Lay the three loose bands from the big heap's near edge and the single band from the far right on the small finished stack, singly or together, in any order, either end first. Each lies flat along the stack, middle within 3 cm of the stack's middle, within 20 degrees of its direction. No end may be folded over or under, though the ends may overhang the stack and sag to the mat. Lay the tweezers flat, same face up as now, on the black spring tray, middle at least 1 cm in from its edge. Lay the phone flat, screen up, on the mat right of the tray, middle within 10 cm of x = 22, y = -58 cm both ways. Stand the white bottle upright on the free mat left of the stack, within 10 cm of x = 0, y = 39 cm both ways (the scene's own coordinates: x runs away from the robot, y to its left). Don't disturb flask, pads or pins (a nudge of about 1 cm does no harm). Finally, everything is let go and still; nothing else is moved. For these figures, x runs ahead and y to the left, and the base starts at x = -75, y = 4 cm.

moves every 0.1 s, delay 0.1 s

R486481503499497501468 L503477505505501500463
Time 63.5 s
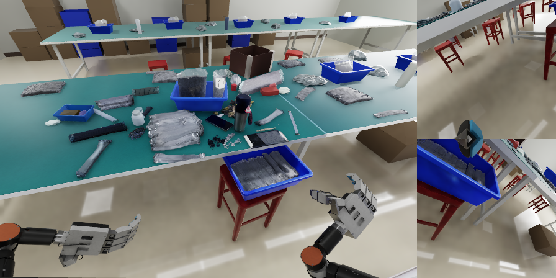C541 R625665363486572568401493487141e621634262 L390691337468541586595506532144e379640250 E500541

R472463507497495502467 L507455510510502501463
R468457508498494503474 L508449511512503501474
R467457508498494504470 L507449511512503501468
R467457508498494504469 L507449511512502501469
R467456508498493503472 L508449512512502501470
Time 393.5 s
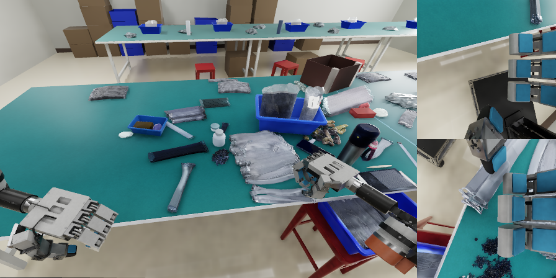C542 R593655352497600495494495400000e659628247 L415646293503600504594496533018e326583264 E500541

R502506499
R501506499
R501505499
R502505499
R502504499
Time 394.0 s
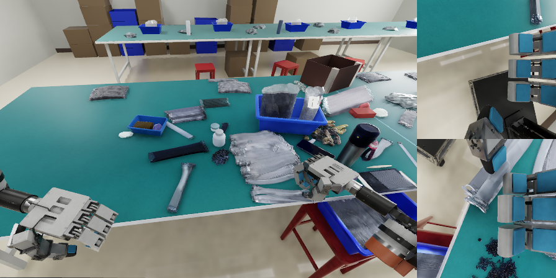C542 R594657352497600495494495400000e658629246 L415646293503600504594496533018e326583264 E500541

R501504500
R501504500
R501503499
R501503499
R500503500
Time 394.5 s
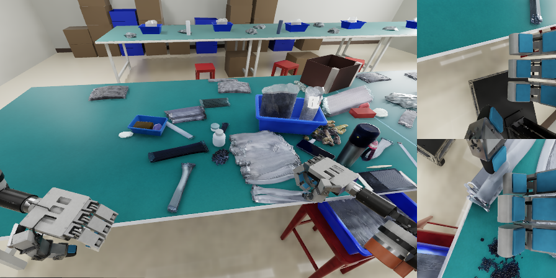C542 R595659352497600495494495400000e658630245 L415646293503600504594496533018e326583264 E500541

R500503500
R500503500
R500503500
R501503500
R501503500
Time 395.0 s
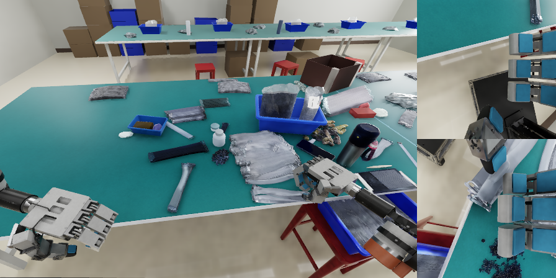C542 R595660352497600495494495400000e657630245 L415646293503600504594496533018e326583264 E500541

R500503500
R500503499
R500503499
hold
hold
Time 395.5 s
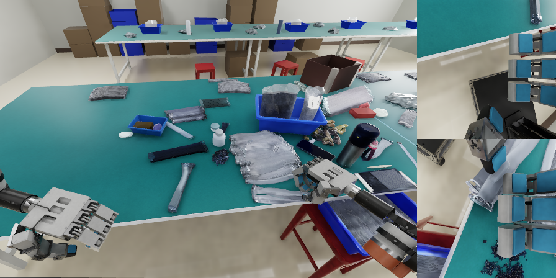C542 R595661351497600495494494400000e656630244 L415646293503600504594496533018e326583264 E500541

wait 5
R500501499
R500502498
R500502497
R500501497
R500501498500500500516
R500501499500500500516
